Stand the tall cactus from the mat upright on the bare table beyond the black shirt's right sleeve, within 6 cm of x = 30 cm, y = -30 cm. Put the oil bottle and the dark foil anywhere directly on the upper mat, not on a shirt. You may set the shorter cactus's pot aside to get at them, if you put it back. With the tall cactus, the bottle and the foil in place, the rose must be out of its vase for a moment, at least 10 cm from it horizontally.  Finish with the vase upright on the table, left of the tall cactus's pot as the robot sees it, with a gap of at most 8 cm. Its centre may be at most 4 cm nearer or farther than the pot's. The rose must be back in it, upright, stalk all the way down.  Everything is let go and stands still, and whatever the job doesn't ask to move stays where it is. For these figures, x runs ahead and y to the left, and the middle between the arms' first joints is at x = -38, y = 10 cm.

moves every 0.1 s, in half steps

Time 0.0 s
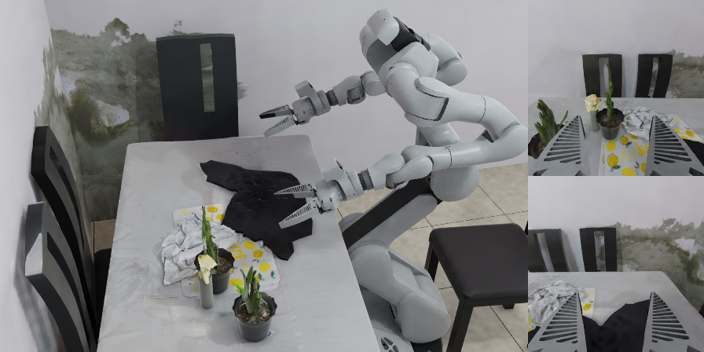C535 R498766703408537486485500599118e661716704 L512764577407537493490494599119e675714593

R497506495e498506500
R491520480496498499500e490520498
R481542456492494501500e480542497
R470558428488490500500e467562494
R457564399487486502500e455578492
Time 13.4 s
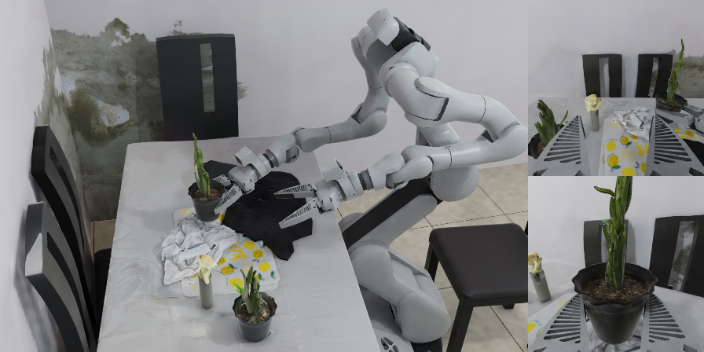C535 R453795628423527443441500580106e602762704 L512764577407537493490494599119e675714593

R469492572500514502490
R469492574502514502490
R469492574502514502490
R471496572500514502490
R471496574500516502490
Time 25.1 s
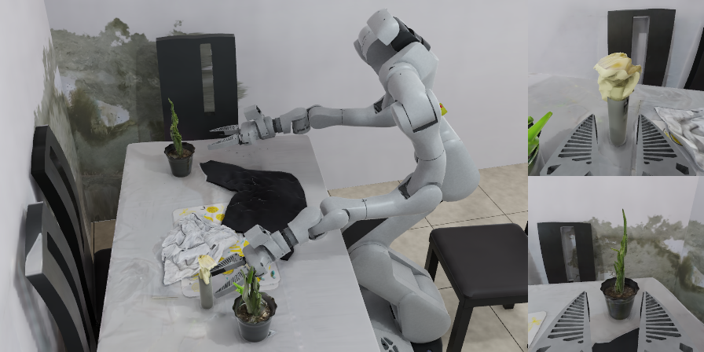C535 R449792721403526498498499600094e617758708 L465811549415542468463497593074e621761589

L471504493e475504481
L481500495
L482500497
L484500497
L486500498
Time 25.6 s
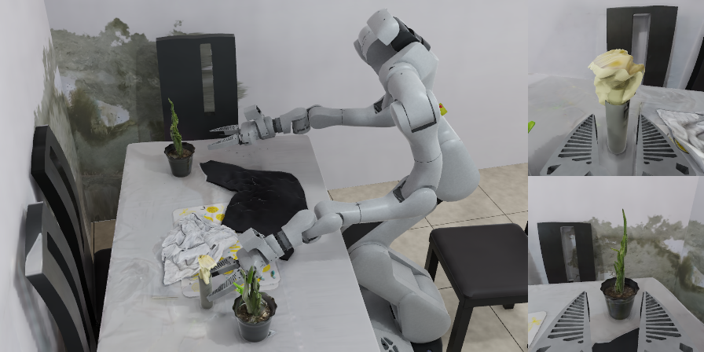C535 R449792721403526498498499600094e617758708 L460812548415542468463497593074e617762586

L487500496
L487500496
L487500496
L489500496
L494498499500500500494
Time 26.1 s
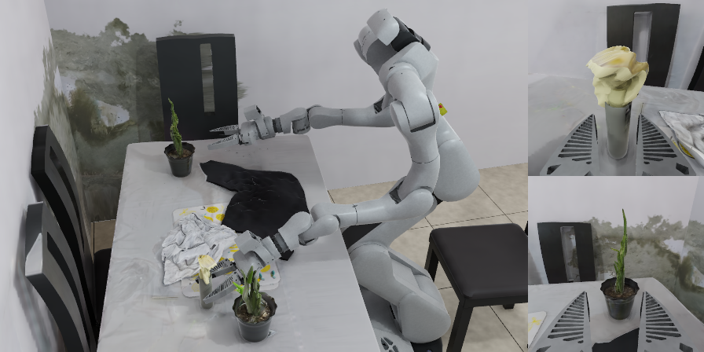C535 R449792721403526498498499600094e617758708 L458813547415542467463497593073e614762585

L496496501500500500494
L498496502500500500488
L498496502502500500488
L498498502502500500488
L500498502500500500488
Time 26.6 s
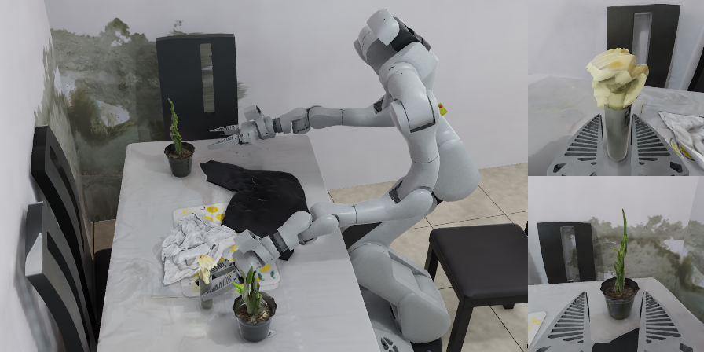C535 R449792721403526498498499600094e617758708 L458813547415542467463497593049e614762585

L500500502500500500488
L500500502500500500488
L500500500500500500488
L500500500500500500494
L500500500500500500494
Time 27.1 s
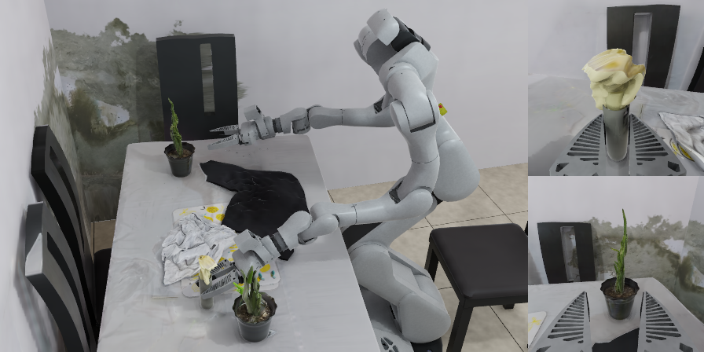C535 R449792721403526498498499600094e617758708 L458813547415542467463497593043e614762586

L500500500500500500494
L500500500500500500504
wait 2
L499482506
L500462512
L499430520
L498412526500502500500
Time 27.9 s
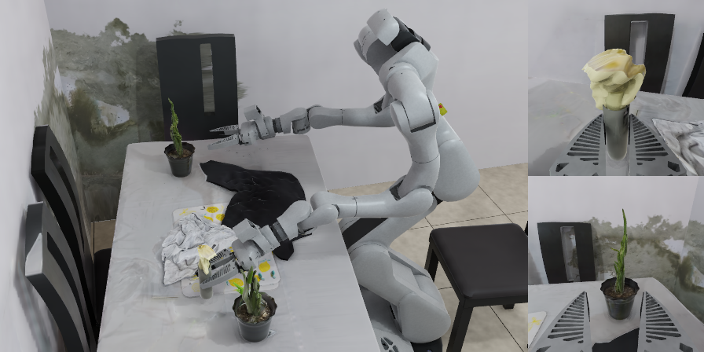C535 R449792721403526498498499600094e617758708 L457803551415542468463496593043e614762587

L493418539500506500500
L491434551498508500500
L488458559498510502500
L485474562498512502500
L485484560498514500500
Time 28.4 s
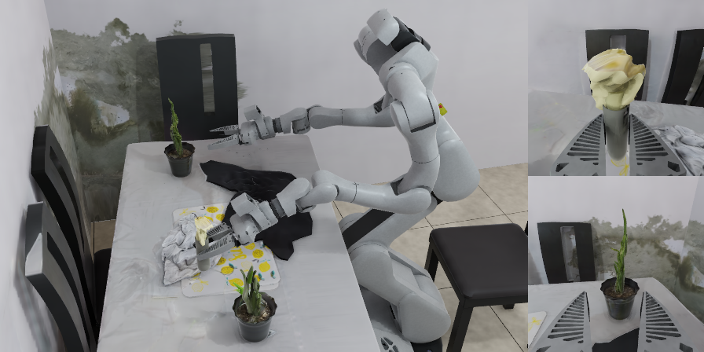C535 R449792721403526498498499600094e617758708 L454792566413542476472496596043e613763588

L485490562500514500500
L483494564500514502500
L485498564498516502500
L483496564498516502500
L480494566498514502500
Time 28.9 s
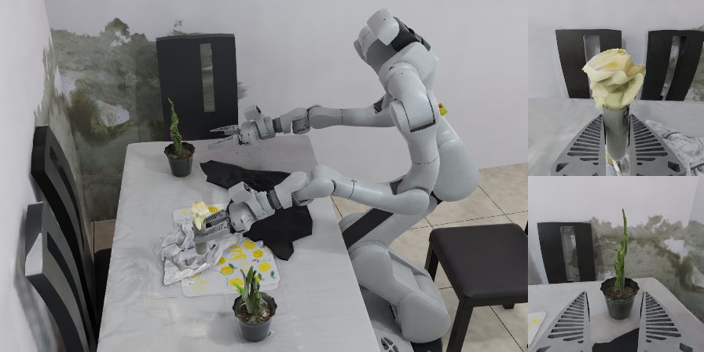C535 R449792721403526498498499600094e617758708 L451791582410542487484496599043e611763586

L483496564498514502500
L483498564498516500500
L482496566498516500500
L483498564500514502500
L483500564500514502500
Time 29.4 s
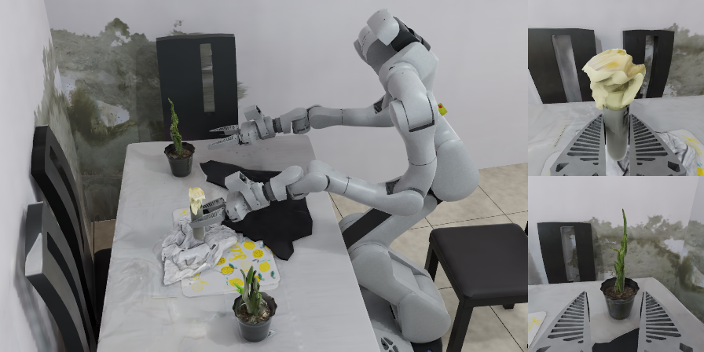C535 R449792721403526498498499600094e617758708 L446792602410543501499496600043e606763586

L480496566498516502500
L481494564498516502500
L481498564498516500500
L482500566498516500500
L483498564500514502500
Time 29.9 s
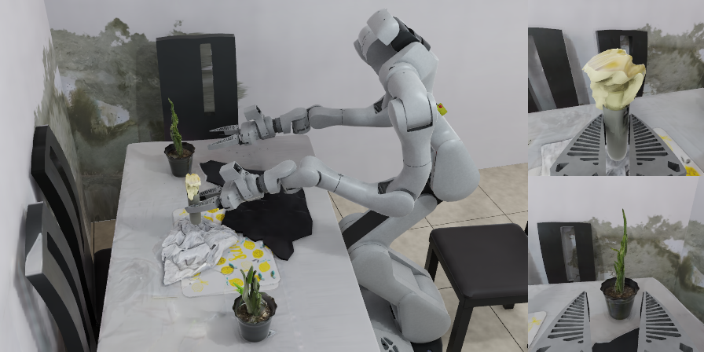C535 R449792721403526498498499600094e617758708 L442792621411543514513496599043e599763585

L483498564500514502500
L480494566498516502500
L478494565498516502500
L479498563500514502500
L480498566500514502500
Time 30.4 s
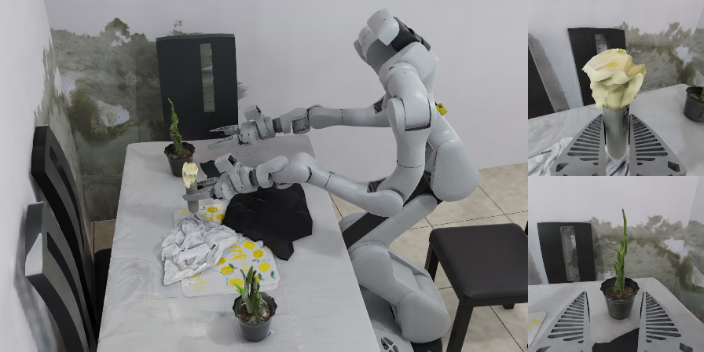C535 R449792721403526498498499600094e617758708 L438792637413543524525496597043e591763585

L480492568500514502500
L478492567500516502500
L478492567500516502500
L478492567500514502500
L480490570500514502500
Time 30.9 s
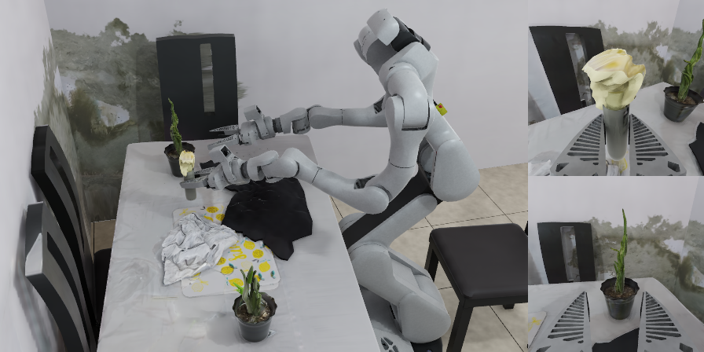C535 R449792721403526498498499600094e617758708 L434793657418543537539497592043e580761587

L480490570502516502500
L478490567502516502500
L480492570500516502500
L479492574502516502500
L479492572502514502500
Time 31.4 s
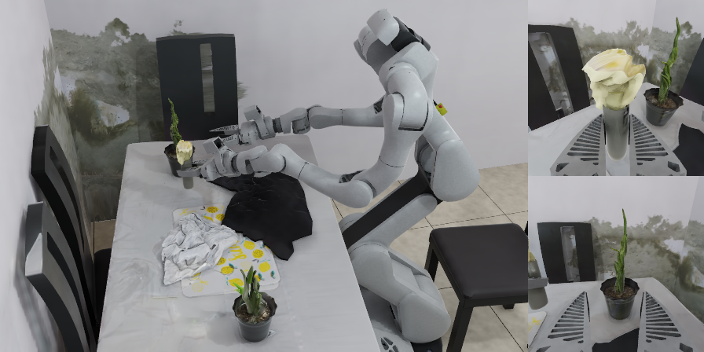C535 R449792721403526498498499600094e617758708 L430793675424543548552497586043e569757590

L480502570502514502500
L480510570502514502500
L478514565502512502500
L480526555502508502500
L482536544
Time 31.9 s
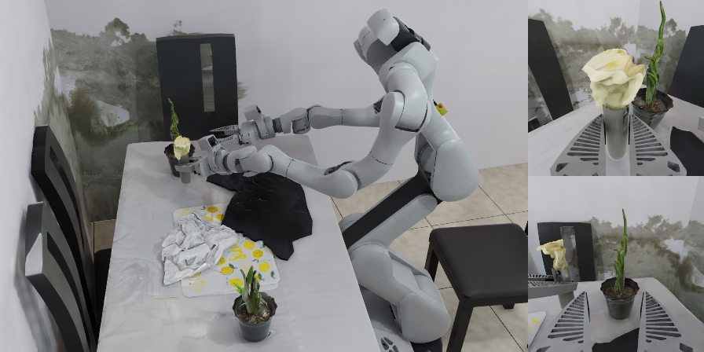C535 R449792721403526498498499600094e617758708 L426800690428543555560497580043e558753595

L490524525
L491520515
L492526513
L492528513e475484504
L492518511e476484500
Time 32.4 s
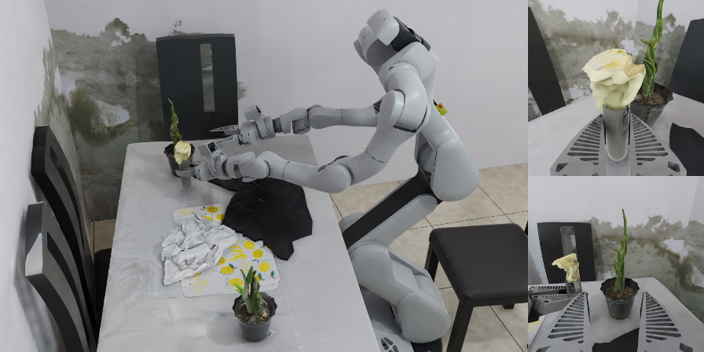C535 R449792721403526498498499600094e617758708 L425808695429543556560496580043e554750599

L489510496
L492508497
L496510499
L496508501
L496506501
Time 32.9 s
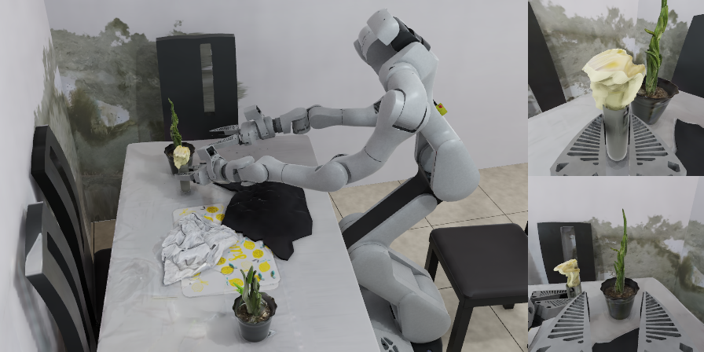C535 R449792721403526498498499600094e617758708 L424812694428543555560497580043e552748599

L496504501
L498506502
L498504502
Le489492496
Le489492494
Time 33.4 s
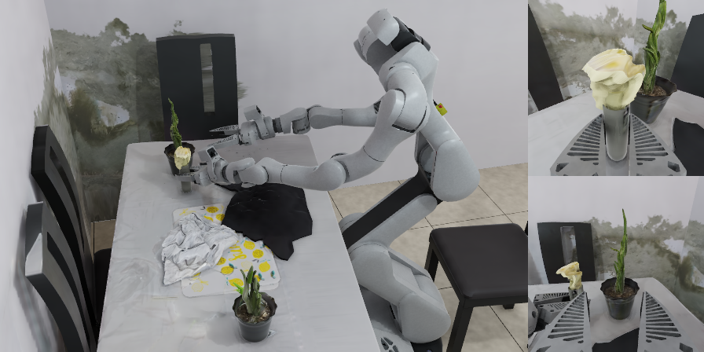C535 R449792721403526498498499600094e617758708 L424813696429542556560496580043e550747599

L492498490
L495498495
L496498497
hold
hold
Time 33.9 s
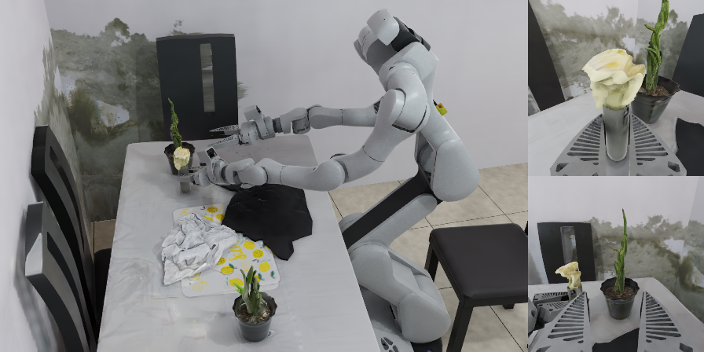C535 R449792721403526498498499600094e617758708 L424813695428542555560497580043e550746599

hold
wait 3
L500500500500502500527
L500500500500502500527
L502500500500502500516
hold
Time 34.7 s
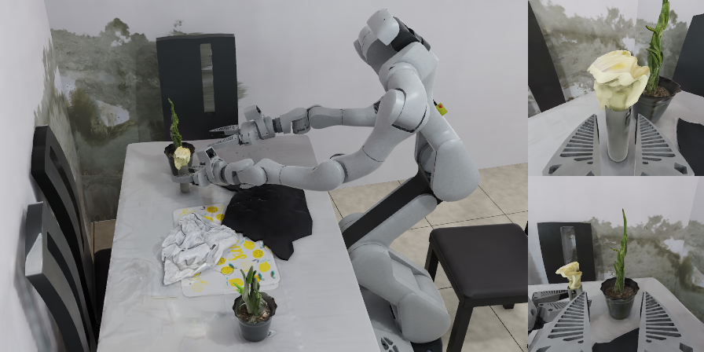C535 R449792721403526498498499600094e617758708 L423813694428542556560497580069e550747598

hold
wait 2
L514490492
L525478482
L540476468
L546474459
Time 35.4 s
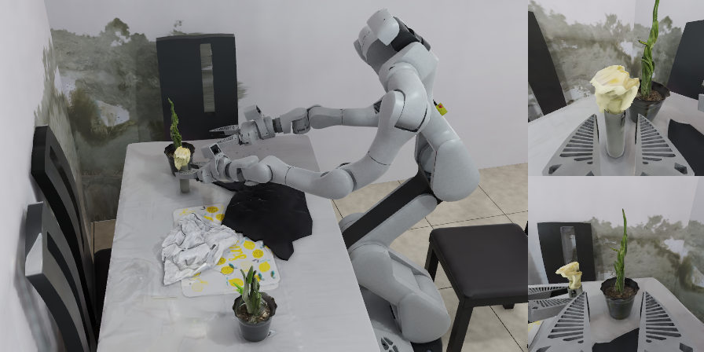C535 R449792721403526498498499600094e617758708 L428807693429541557561497579069e555751593

L551462454498498498496
L553450450
L548432456498498498488
L543422461498498498488
L536416470498500500488
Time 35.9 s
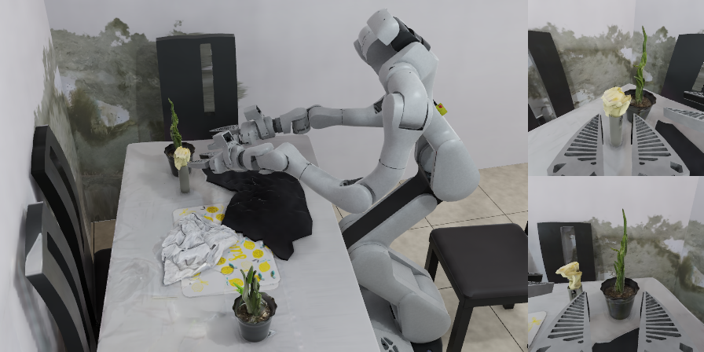C535 R449792721403526498498499600094e617758708 L440790683429541556561497579053e568756582

L529416473498500500488
L520436479500498500488
L513454484500498500488
L506482489498498498491
L499498494
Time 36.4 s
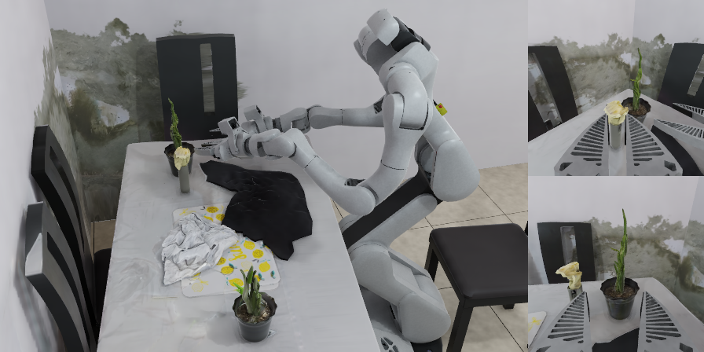C535 R449792721403526498498499600094e617758708 L445775679429542556561497579029e570757580

L497500495
L499500496
L499502496
L499502496
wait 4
L505502483496496501500
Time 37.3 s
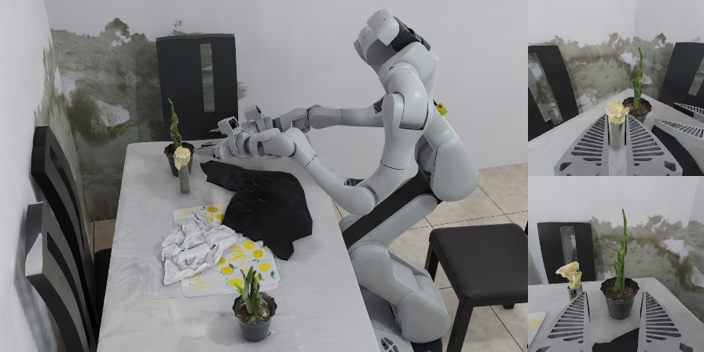C535 R449792721403526498498499600094e617758708 L445775678428542555560497580029e570757580

L512506466493494503500
L522514445487490506500
L526520431485486505500
L529520436485486505500
L530520434485486505500
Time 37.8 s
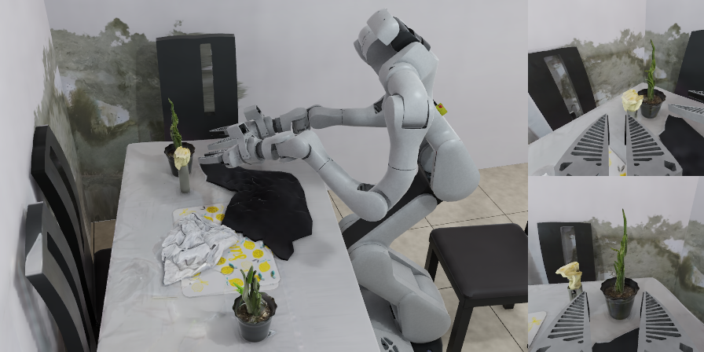C535 R449792721403526498498499600094e617758708 L450777664421543543551509586029e579759576

L532520432485486505500
L532520434483486503500
L531520436483486503500
L530518434485486505500
L529518436485486505500
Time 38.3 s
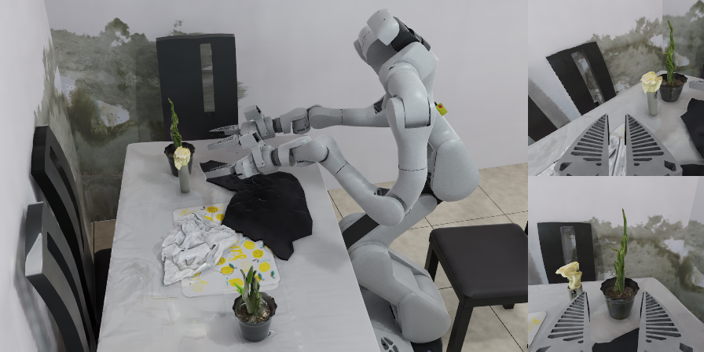C535 R449792721403526498498499600094e617758708 L457780647414544525538523590029e590760572

L529516438485486505500
L531514436485486505500
L531514438485488505500
L529514438485488505500
L529512436484486507500
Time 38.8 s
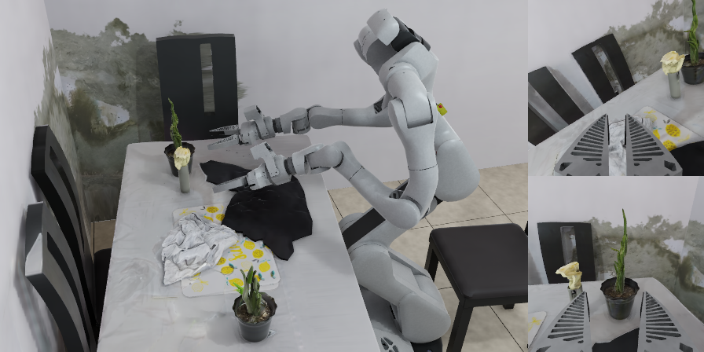C535 R449792721403526498498499600094e617758708 L464783629410542508525537590029e600759568

L529512440487488506500
L530514442487488506500
L527512436484486507500
L529514440485488505500
L531516440485488505500
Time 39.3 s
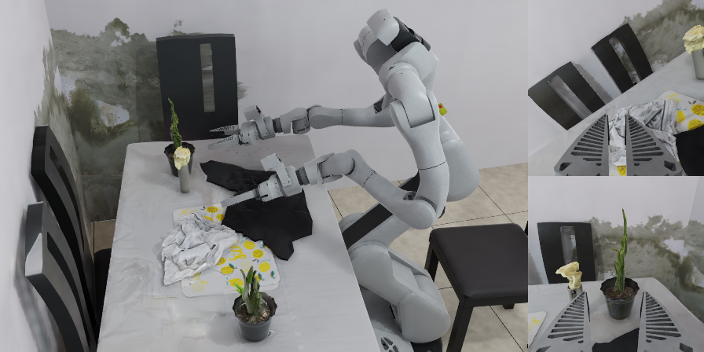C535 R449792721403526498498499600094e617758708 L471785613407537491511549586029e610757566

L530514434485486505500
L529516438485486505500
L527514438485486505500
L529514436485486505500
L529514438485488505500
